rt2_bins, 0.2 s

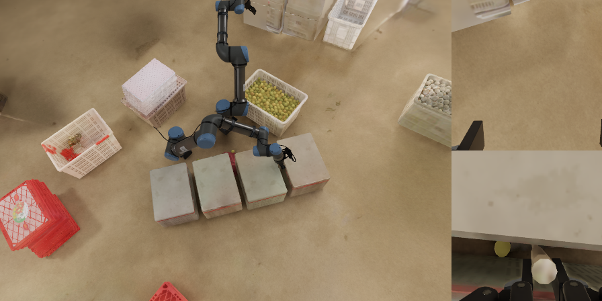R 635 331 237, 12 22 -97, 98 -21 7, 17. L -530 865 610, -9 49 -87, 99 15 -1, 87. Camera 1175 -363 2165, -41 19 -89, 54 84 -7

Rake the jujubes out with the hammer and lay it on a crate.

0 119 131 128 127 128 129 254 128 128 128 128 128 128 0
